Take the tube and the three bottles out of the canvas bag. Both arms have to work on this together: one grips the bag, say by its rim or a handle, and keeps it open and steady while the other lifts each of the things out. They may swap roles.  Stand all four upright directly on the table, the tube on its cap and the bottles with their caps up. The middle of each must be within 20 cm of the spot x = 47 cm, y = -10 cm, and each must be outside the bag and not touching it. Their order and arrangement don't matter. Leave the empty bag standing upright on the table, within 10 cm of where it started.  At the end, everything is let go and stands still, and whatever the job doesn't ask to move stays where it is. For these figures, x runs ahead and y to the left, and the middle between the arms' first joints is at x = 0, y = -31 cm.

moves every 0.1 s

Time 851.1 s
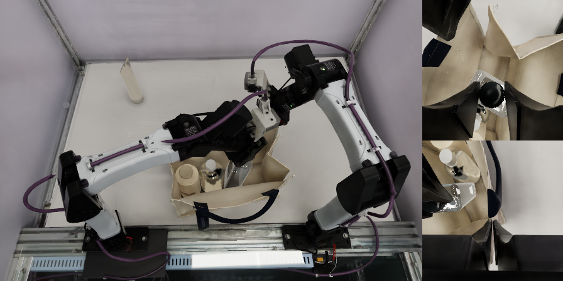C560 R531680363429571503517512598004 L527680344567568530541500409035

L517427509510499477490
L512418508509499480490
L512419508509499480490
L514419508509499479490
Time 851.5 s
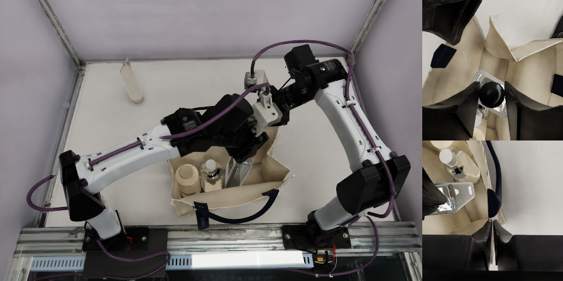C560 R531680363429571503517512598004 L527675344567568530541500409035

L514428508510499478490
L510420508509499480490
L510421508509499480490
L512420508509499479490
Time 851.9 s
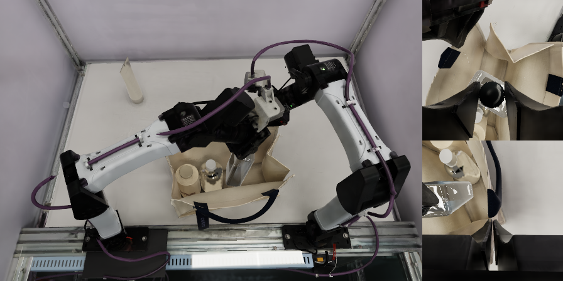C560 R531680363429571503517512598004 L527671344567568530541500409035

L511429508510500478490
L499422505509500480490
L500424505509500480490
L502423505509500479490
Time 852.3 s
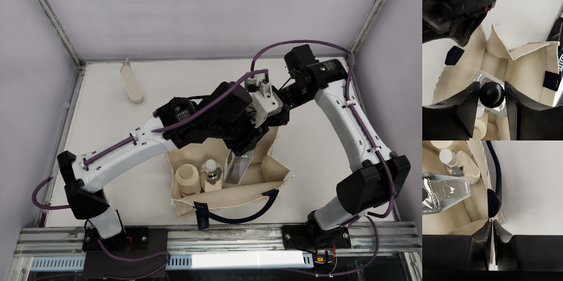C560 R531680363429571503517512598004 L525667344567568530541500409035

L497413503510500479490
L498420502509500480490
L500423503509500479490
L488421500509500479490
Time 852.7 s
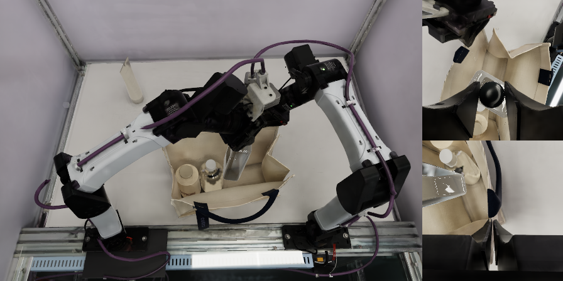C560 R531680363429571503517512598004 L524660344568567530541500409035

L473417495509500481490
L475416496509500480490
L484419497510500478490
L493429498511501478490
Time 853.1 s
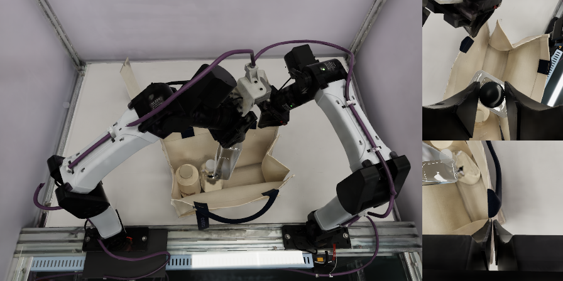C560 R531680363429571503517512598004 L518655343567568530542499409035

L483425494510501479490
L486425495510501479490
L488424497511500478490
L480419495511500477490
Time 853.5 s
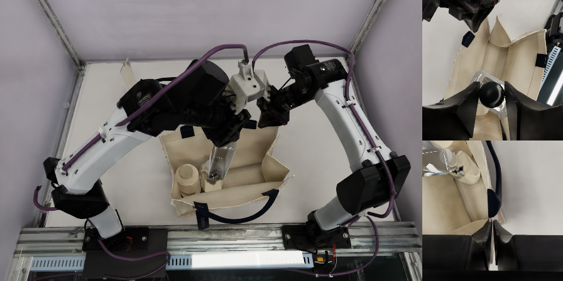C560 R531680363429571503517512598004 L514651341567568530542499409035

L483428496511500479490
L475422494511500479490
L483429495511501479490
L477426493510501479490
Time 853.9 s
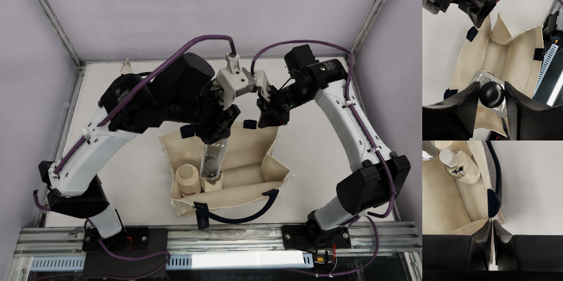C560 R531680363429571503517512598004 L509645340567567530542499409035

L479431494510501480490
L478433493510501481490
L487443496510501482490
L495454498508501484490
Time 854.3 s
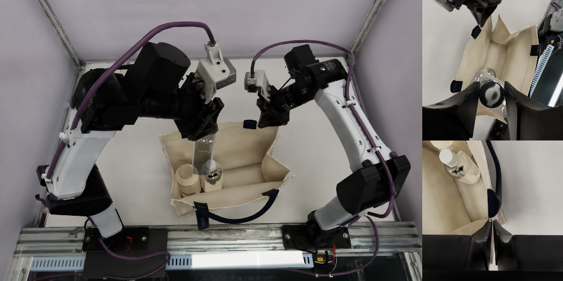C560 R531680363429571503517512598004 L502636338570564532542499409035

L501462500508501485490
L504461502508501484490
L504458502509500482490
L504456502510500482490
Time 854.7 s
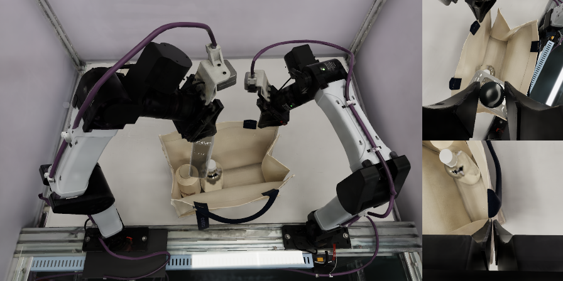C560 R531680363429571503517512598004 L501637337569566530542498409035

L504457502510500482490
L504459502509500483490
L505467503508500486490
L507476503506500489490
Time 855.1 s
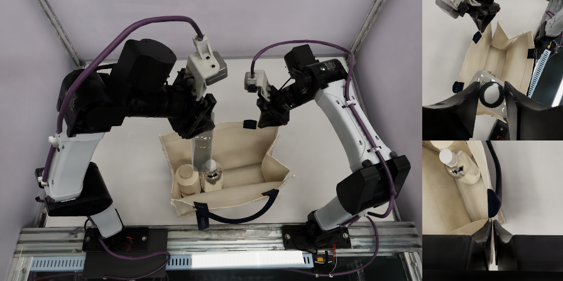C560 R531680363429571503517512598004 L500630337575557534541500409035

L508484505504500492490
L508491505503500495490
L508497504
L507502504
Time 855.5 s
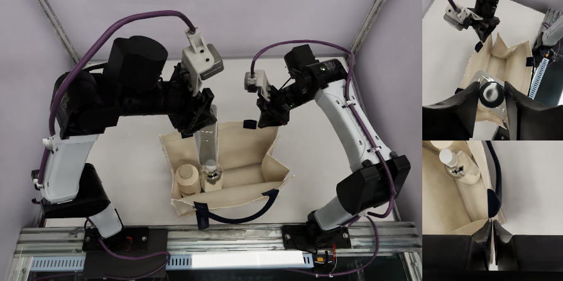C560 R531680363429571503517512598004 L502626337578551536541500409035

L504503502
L503503501
L501502500
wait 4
L494501511500497500490
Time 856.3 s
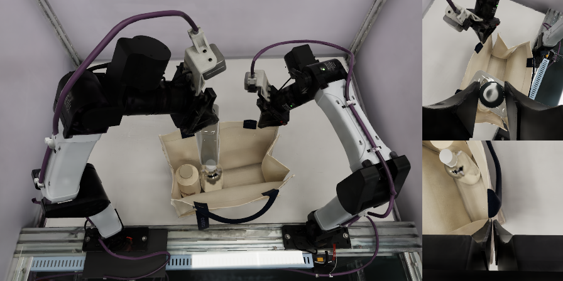C560 R531680363429571503517512598004 L503626338578552536541500409035

L489501520500495500490
L482500532500492499490
L476496537502491498490
L476494535503492497490
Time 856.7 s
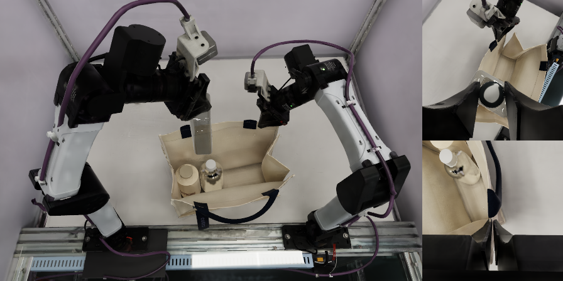C560 R531680363429571503517512598004 L498628348574553542550500413035

L477493532503494497490
L477492531503494496490
L477491532503494495490
L485493521503497496490
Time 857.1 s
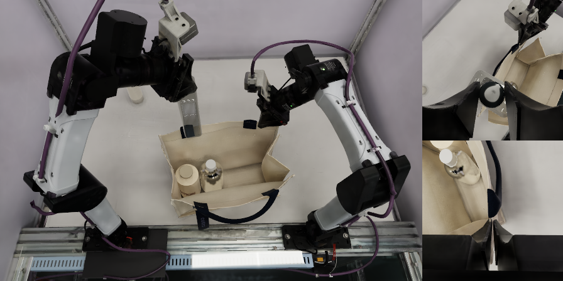C560 R531680363429571503517512598004 L489629362568551552561500421035

L486493521503497497490
L485492522503497496490
L482491528503496496490
L485493524502496497490
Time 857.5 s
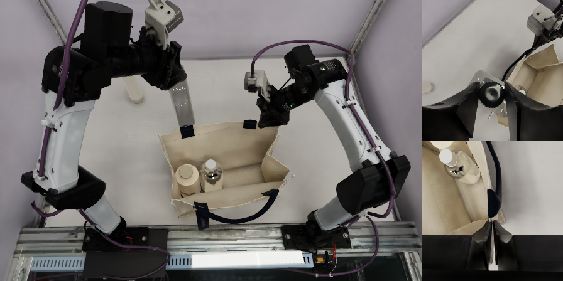C560 R531680363429571503517512598004 L482628370565549558567500426035

L487499527502496498490
L490503529501496498490
L487506535501494497490
L489505528501495498490
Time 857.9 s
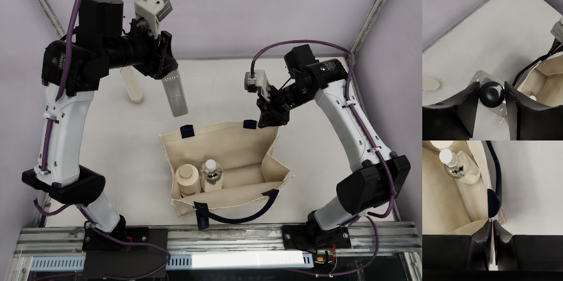C560 R531680363429571503517512598004 L477629378561549562571500430035

L490509529501495498490
L492511528502495498490
L489516533502493498490
L489507523503494498490
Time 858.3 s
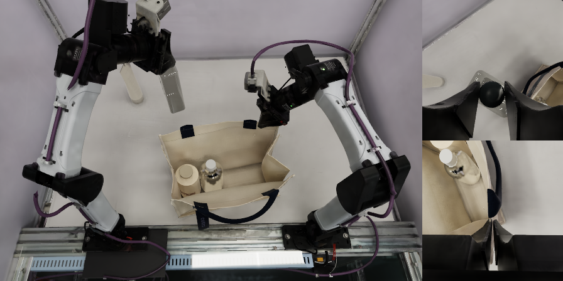C560 R531680363429571503517512598004 L473639389555552565577498436035

L487502522504493497490
L488499521506492497490
L486507526505491497490
L486506520504491498490
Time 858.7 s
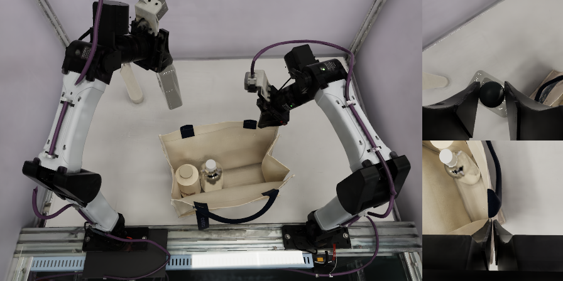C560 R531680363429571503517512598004 L470645397550552569581499441035

L485507522503491498490
L485505524504490497490
L484509529504489497490
L487506522503490498490
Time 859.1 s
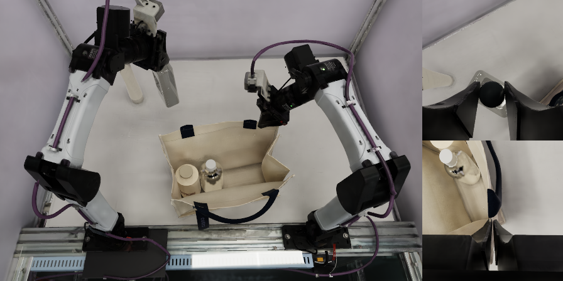C560 R531680363429571503517512598004 L465652404544552573586500448035

L486509524503490498490
L487511528502489498490
L485520535501488498490
L487517528500490499490
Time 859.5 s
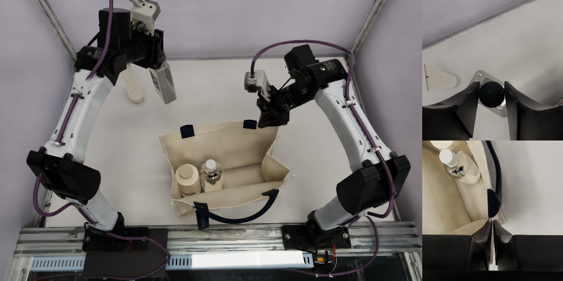C560 R531680363429571503517512598004 L462656411538551577590501456035

L487521530500490499490
L487522530500489499490
L485524535501488498490
L487518528501490499490
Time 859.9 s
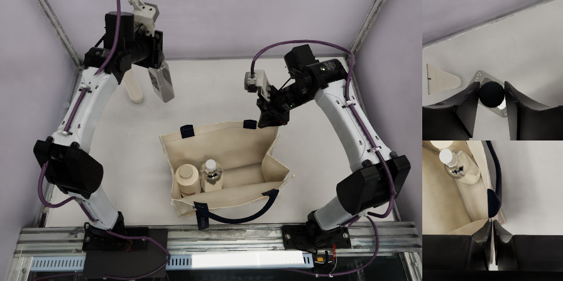C560 R531680363429571503517512598004 L459663417532552579592501462035

L486522528500490499490
L487523527500490499490
L487525528501490498490
L488533528501490499490
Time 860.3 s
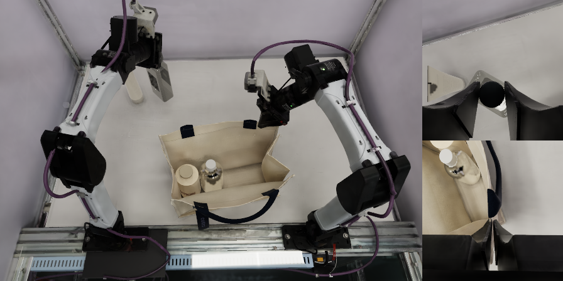C560 R531680363429571503517512598004 L455673425526553581595501469035

L488538526501491499490
L490532522501492499490
L492529519502493498490
L494523516503494498490
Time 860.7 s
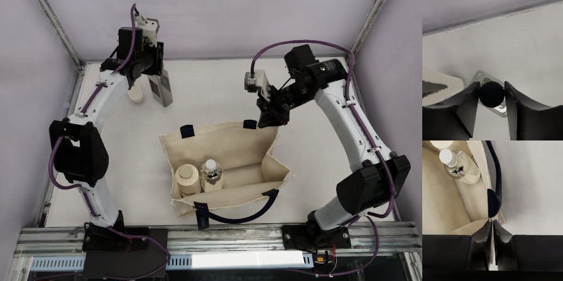C560 R531680363429571503517512598004 L453686430521555581597501474035

L495519514504495498490
L495515512503496498490
L496512511503496498490
L496510509502497498490
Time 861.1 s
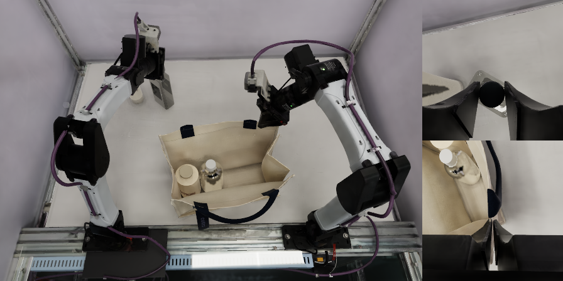C560 R531680363429571503517512598004 L453692432520554582597501475035

L496508507502497499490
L496508507501497499490
L496508506501497499490
L495509505501497499490
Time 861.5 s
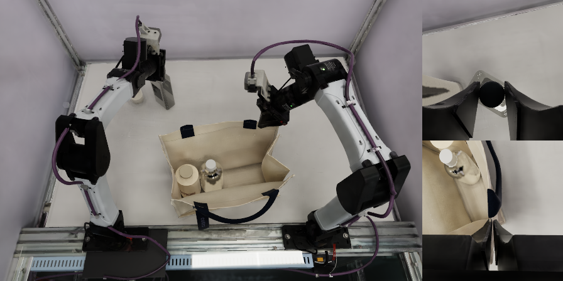C560 R531680363429571503517512598004 L453695433520553582597501475035

L495510505501497499490
L495509504500497499490
L495504505500497499490
L495505503499497499490
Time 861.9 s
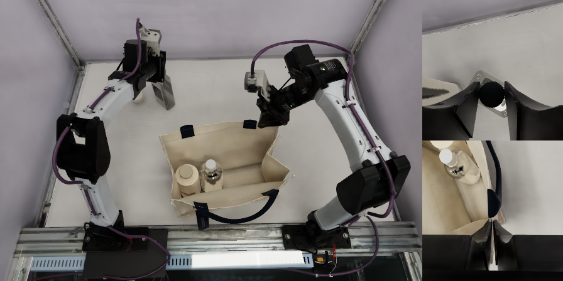C560 R531680363429571503517512598004 L453696433520552583597501475035

L495505503499497499490
L495505502499497499490
L495505502499497499490
L496505502
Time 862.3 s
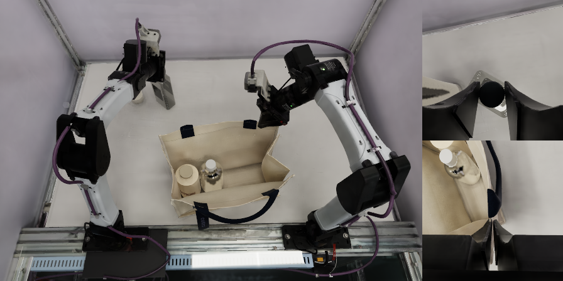C560 R531680363429571503517512598004 L452696434520551584597500477035

L497505501
L498505500
L498505500
L499505499
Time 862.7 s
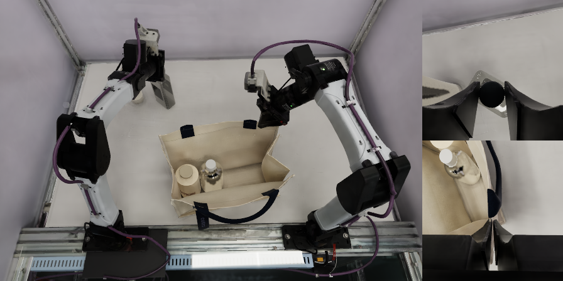C560 R531680363429571503517512598004 L452696434519551584598500478035

L499505499
L499505499
L499505498
L499505498
L499504498
L499504498
L499504498
L499504498498500501521
L499504498498500501521
L499504498498500501520
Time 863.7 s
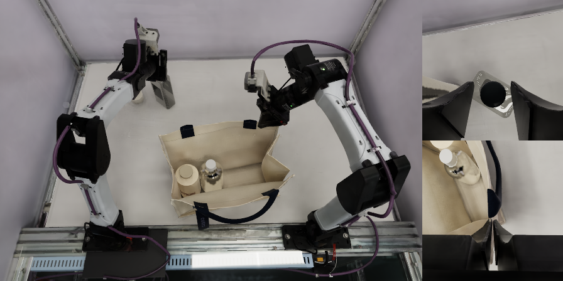C560 R531680363429571503517512598004 L452696434519550585598500479053

L500505497
L502505497
L502505497
L502505497
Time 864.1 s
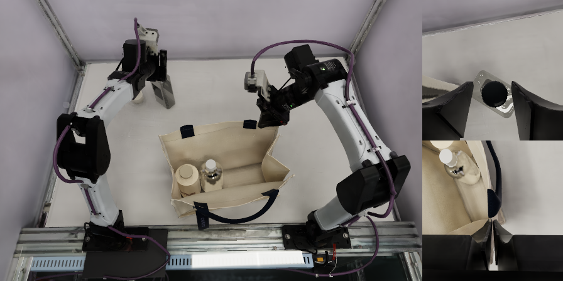C560 R531680363429571503517512598004 L451696435518550585598500479055

L501494493
L500483490
L499464482
L499445475499502500500
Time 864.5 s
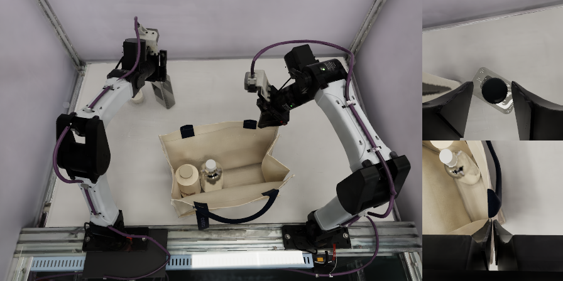C560 R531680363429571503517512598004 L451696433517554582598500479055

L506438466500504500500
L513435460502507500500
L518444455502509500500
L525460452500511501500
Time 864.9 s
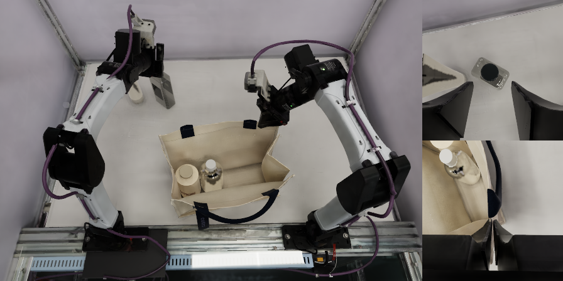C560 R531680363429571503517512598004 L453681424520554582597501476055

L529471452498513501500
L529476451497513501500
L521482462498510500500
L520482462498510500500
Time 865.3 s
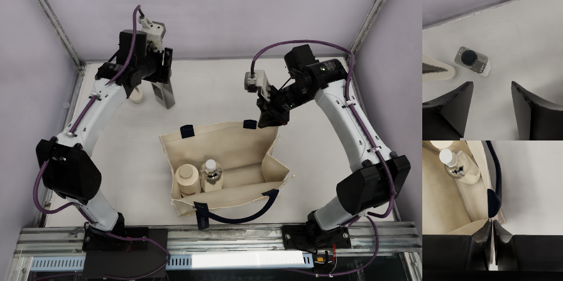C560 R531680363429571503517512598004 L460676414526557578595501467055

L521481460499511500500
L525481454498512500500
L522482461499511500500
L521482460499511500500
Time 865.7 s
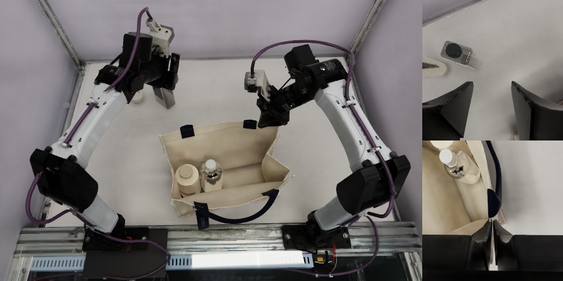C560 R531680363429571503517512598004 L467672404533558574591502459055

L520484459498511500500
L523482454497512500500
L520482461498510500500
L519479460499510499500
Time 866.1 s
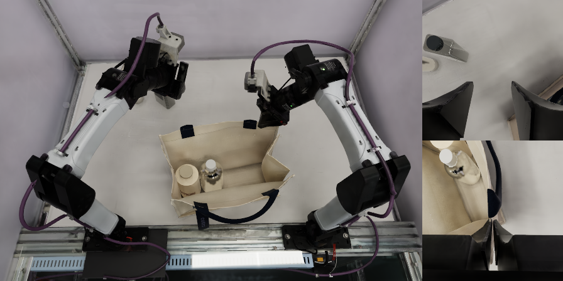C560 R531680363429571503517512598004 L473671395538562568587501451055

L519477460500510499500
L523476454500511499500
L518477462501509499500
L517478462501508498500
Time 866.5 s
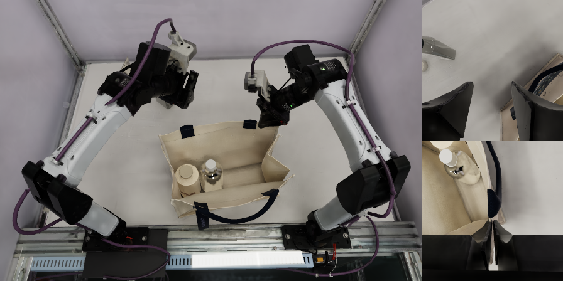C560 R531680363429571503517512598004 L481669385544564563581501442055

L515481462500508499500
L519483456499509499500
L515483463500507499500
L514483463500506499500
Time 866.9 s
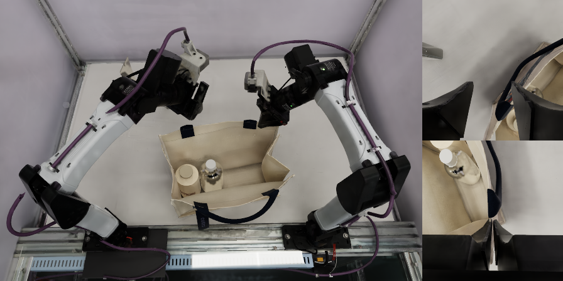C560 R531680363429571503517512598004 L488668375549566557575501434055

L512484462500506499500
L516485457499507499500
L513486464499506498500
L512487464499505498500
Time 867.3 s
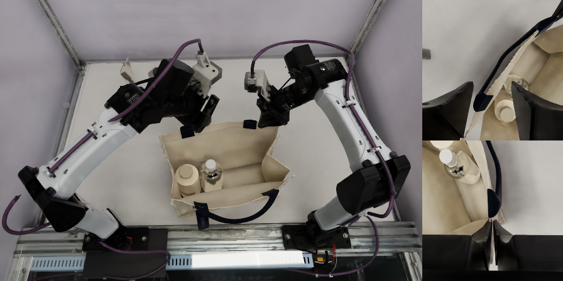C560 R531680363429571503517512598004 L494667364552569550568501427055

L512488464499505498500
L515489458499506499500
L512488465500506498500
L508497469500505498500
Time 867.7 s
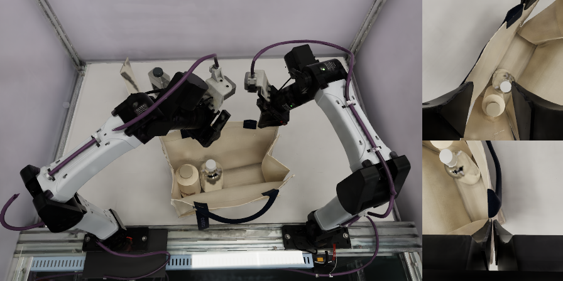C560 R531680363429571503517512598004 L500668354555571545562501422055

L506507473500505498500
L507516469499506499500
L508528473499508499500
L507530484499506498500
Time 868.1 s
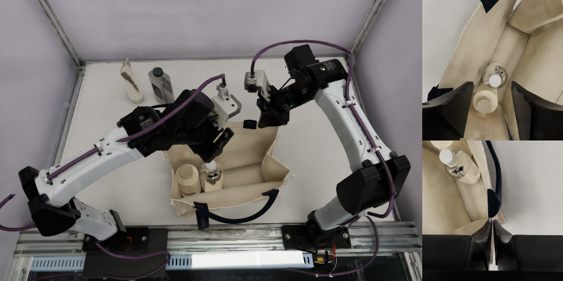C560 R531680363429571503517512598004 L502674346556573539556501417055

L504529493500504497500
L505520496501504495500
L506506497502504493500
L506501497502504493500
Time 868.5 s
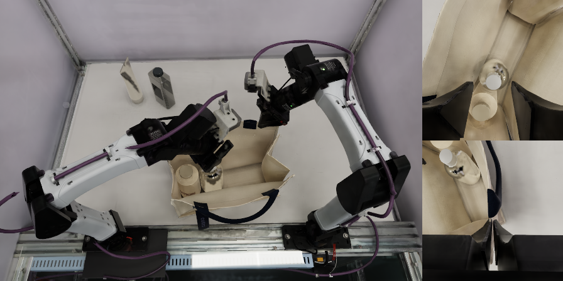C560 R531680363429571503517512598004 L502686345554576537555501416055

L505500498502504493500
L503503498502504495500
L502506498501504496500
L502503498501503496500
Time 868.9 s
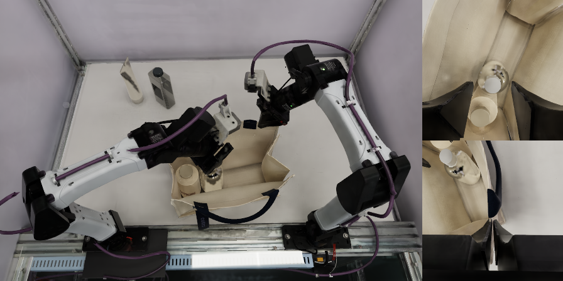C560 R531680363429571503517512598004 L502689344556575536553501415055

L502502498501503495500
L502502497501503495500
L501502497501503496500
L501499498501503496500
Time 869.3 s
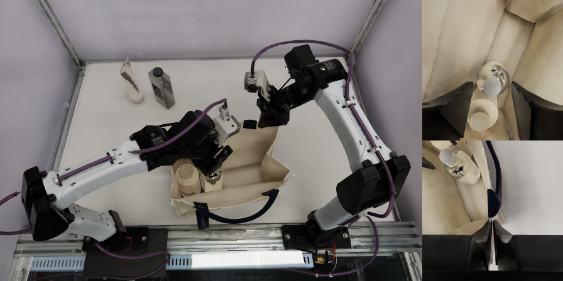C560 R531680363429571503517512598004 L502692344556575535552501415055

L502496498501502496500
L501495498501502496500
L501495497501502496500
L501495497501502496500
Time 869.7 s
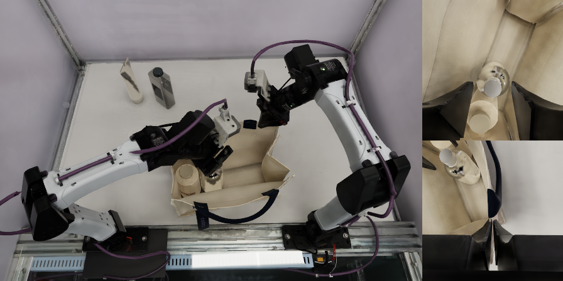C560 R531680363429571503517512598004 L502692345557574535552501414055

L500495497501502496500
L501494498501502497500
L501495499
L501498500
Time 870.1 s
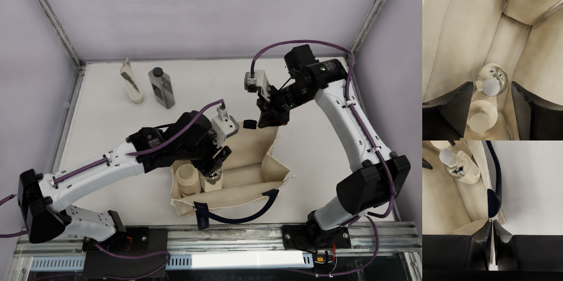C560 R531680363429571503517512598004 L502691344560572535550500414055

hold
hold
hold
L499509500
L498516500
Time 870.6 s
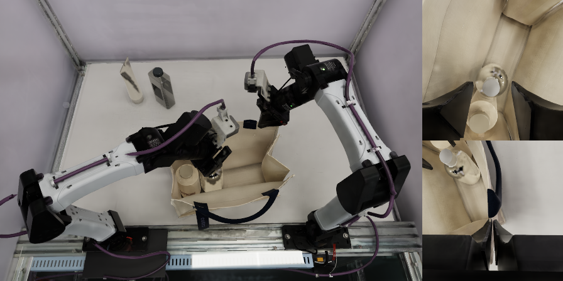C560 R531680363429571503517512598004 L503691344560572535550500413055

L497518499
L497516500
L499510501
L500508501
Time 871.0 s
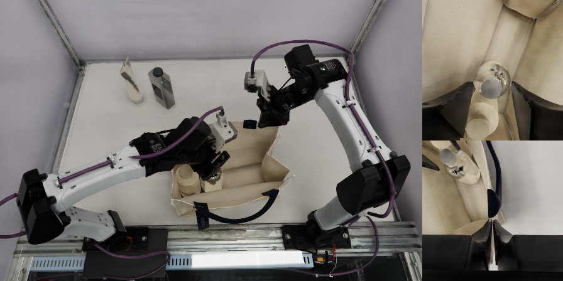C560 R531680363429571503517512598004 L501698344559573534550500414055

L500508500
L500508500
L500508500
L499507500
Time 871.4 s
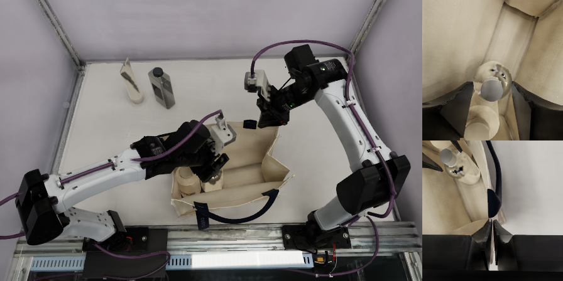C560 R531680363429571503517512598004 L501701343559573534550500414055

L499506500
L500503500
hold
hold
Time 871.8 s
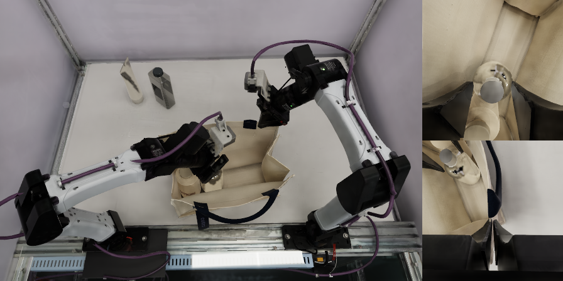C560 R531680363429571503517512598004 L501702344560572535550500414055

hold
hold
hold
L499500500500500500460
